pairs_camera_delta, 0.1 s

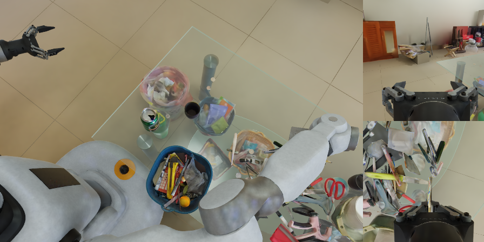R 472 127 890, 36 33 87, 28 -93 23, 9. L -463 -316 965, 85 -36 39, 48 84 -25, 102. Camera 1001, 0 -28 -96

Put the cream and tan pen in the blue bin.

R: position x=-20 y=-1 z=-19 rotation rx=-0.1 ry=-0.3 rz=+0.0 grip=-9
